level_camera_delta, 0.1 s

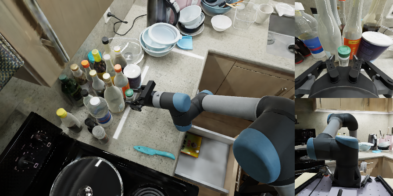R -86 824 442, -78 50 37, 42 -1 91, 64. Camera 901, -1 88 47, 100 1 0

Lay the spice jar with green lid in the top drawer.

R496502501500500500499
